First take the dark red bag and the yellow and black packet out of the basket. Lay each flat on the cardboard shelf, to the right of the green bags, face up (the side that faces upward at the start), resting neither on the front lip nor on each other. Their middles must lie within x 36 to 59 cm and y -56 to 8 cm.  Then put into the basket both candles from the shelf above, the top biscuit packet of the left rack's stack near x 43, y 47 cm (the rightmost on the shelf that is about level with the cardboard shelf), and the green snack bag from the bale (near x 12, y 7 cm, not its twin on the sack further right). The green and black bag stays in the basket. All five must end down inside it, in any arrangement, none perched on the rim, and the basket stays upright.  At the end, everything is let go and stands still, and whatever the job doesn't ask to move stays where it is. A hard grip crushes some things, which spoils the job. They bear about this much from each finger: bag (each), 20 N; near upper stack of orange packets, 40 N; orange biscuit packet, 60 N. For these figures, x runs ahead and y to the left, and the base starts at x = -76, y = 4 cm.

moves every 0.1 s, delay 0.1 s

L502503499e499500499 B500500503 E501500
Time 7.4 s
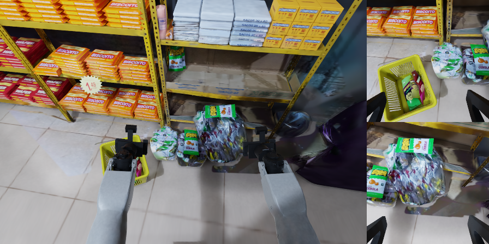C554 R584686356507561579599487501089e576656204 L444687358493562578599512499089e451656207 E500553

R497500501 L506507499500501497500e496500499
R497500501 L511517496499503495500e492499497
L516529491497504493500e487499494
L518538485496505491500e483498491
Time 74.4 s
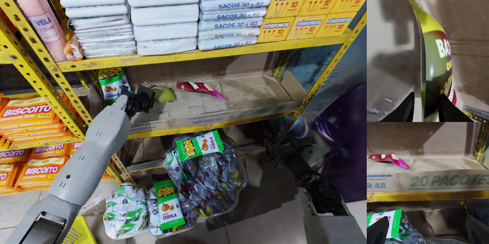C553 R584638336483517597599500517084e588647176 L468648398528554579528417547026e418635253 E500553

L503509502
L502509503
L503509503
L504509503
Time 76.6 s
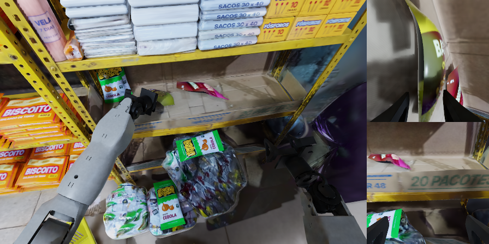C553 R584638336483517597599500517084e588647176 L470653399528555579528417548037e422636254 E500553

L498495495500500500495
L496489490500500500495
L495480486
L492478485
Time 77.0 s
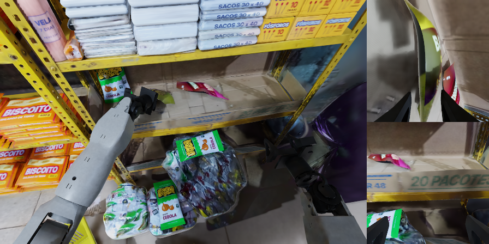C553 R584638336483517597599500517084e588647176 L470649397528554579528417547033e420636253 E500553

L492470484500500500506
L493462484500500500506
L493457484
L493457484
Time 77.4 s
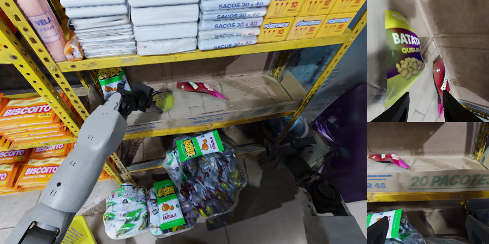C553 R584638336483517597599500517084e588647176 L467636391528555579528417548037e416635250 E500553

L496475491
L499492497
L500504499
L500505499
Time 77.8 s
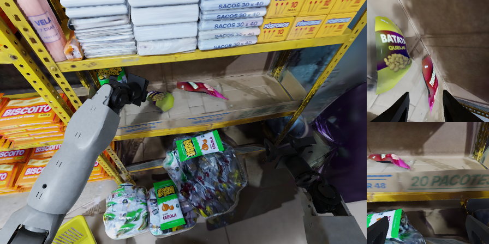C553 R584638336483517597599500517084e588647176 L465625388528554580528416547037e412633250 E500553

L499504500
L499503500
L500503500
L500502500
L500502500
L500502500
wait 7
L500503485
L501505470
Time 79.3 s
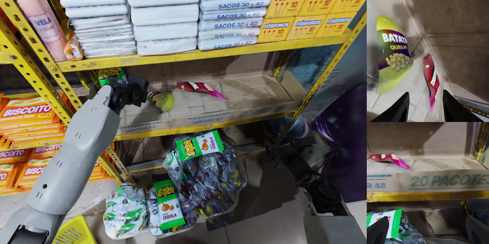C553 R584638336483517597599500517084e588647176 L465626387528554579528416547037e412634249 E500553

L504509459
L501509472
L500510474499501501507e483498479
L500510471500502501507e480496476
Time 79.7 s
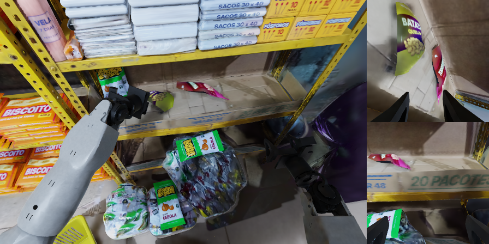C553 R584638336483517597599500517084e588647176 L467629375528555579528417548038e408635239 E500553

L498510465
L499513474
L500517476500502500500
L501517474501504499500
